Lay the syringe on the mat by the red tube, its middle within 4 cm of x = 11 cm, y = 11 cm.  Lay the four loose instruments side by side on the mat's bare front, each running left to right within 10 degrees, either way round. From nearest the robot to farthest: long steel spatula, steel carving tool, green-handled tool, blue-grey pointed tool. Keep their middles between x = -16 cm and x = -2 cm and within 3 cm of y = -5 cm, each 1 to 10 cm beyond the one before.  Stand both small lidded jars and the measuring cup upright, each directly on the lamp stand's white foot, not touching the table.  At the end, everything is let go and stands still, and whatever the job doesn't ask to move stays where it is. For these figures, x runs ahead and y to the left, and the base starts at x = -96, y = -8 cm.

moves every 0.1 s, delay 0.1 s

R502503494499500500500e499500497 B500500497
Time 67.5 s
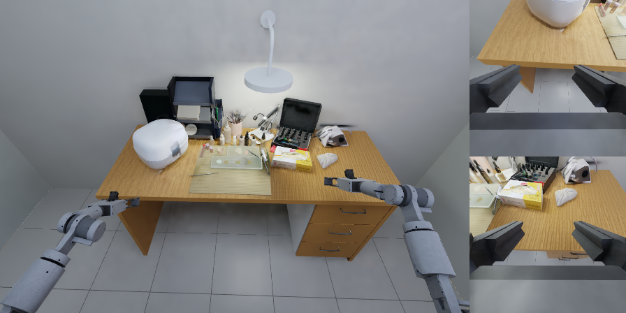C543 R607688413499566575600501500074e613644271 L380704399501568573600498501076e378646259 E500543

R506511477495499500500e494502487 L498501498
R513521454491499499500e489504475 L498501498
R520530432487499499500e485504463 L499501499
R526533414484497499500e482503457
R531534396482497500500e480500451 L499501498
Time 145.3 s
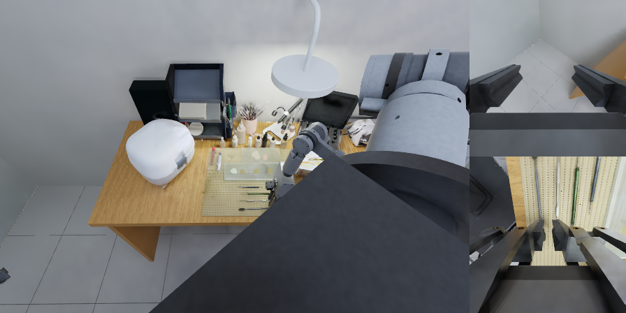C552 R540710360483599501505500600013e612632312 L304701285453568557576498565076e392642176 E460552

R539491542501508508500
R537491540501508508500
R529492532501506507500
R521494523500504505500
R510496511500502503500
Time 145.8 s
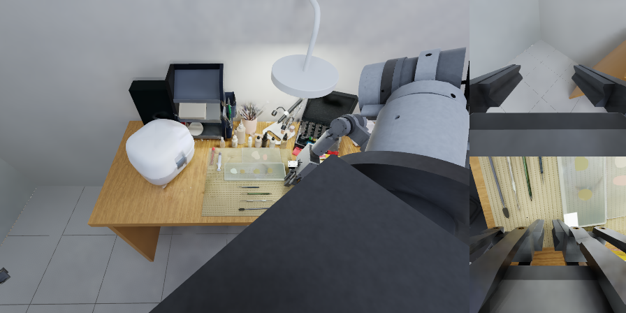C552 R556706379471596504515500599013e627622315 L305700284453568556575498566076e394642176 E460552

R503498503
hold
hold
hold
hold
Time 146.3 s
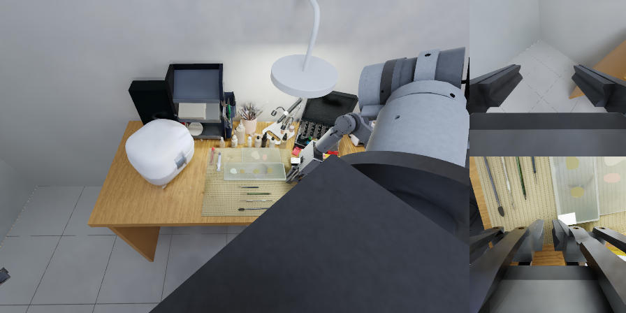C552 R557705381470595505516500599013e628621316 L305700284453568556575498566076e394642176 E460552

hold
hold
hold
hold
hold
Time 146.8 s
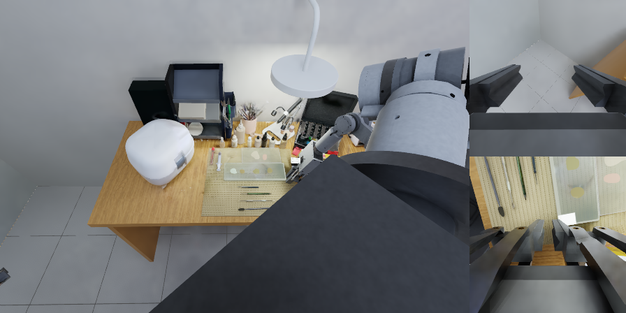C552 R557705381470595505516500599013e628621316 L305700284453568556575498566076e394642176 E460552

hold
hold
hold
hold
hold
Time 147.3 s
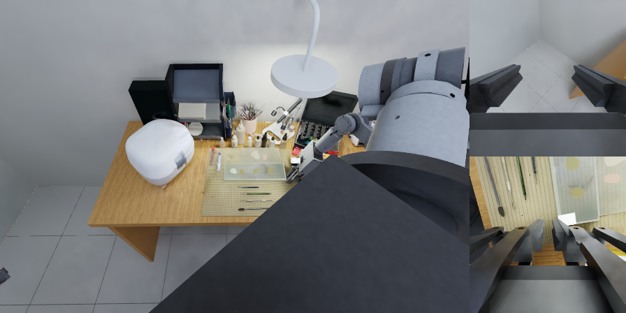C552 R557705381470595505516500599013e628621316 L305700284453568556575498566076e394642176 E460552

done
